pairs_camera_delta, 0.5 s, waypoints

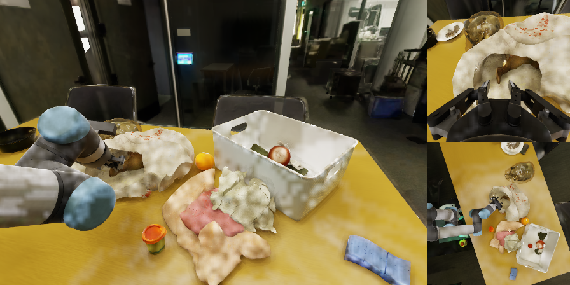R -334 75 664, -16 39 91, 99 10 13, 46. Camera 470, -3 -88 -48

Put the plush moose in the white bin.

position x=-9 y=+15 z=+46 rotation rx=+0.3 ry=+1.5 rz=+0.4 grip=-1
